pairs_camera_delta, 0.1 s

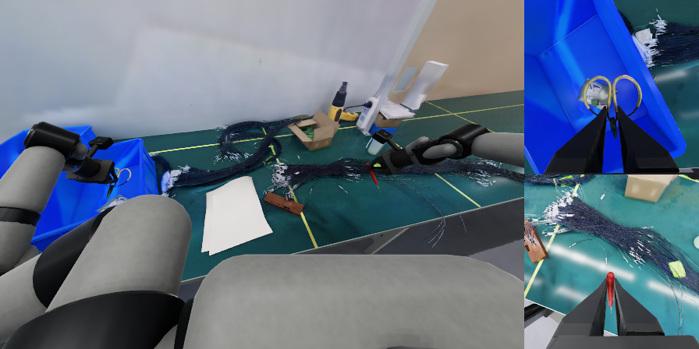R 405 -26 619, -30 24 92, 83 -41 38, 11. L -508 17 564, -12 36 92, 99 8 9, 17. Base. Camera 592, 0 -69 -72

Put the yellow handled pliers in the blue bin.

R: position x=+0 y=+0 z=+0 grip=-11 | L: position x=-14 y=+27 z=+11 rotation rx=-3.4 ry=-2.3 rz=-2.9 grip=-17 | base forward=+0 left=+0 turn_left=+0.0
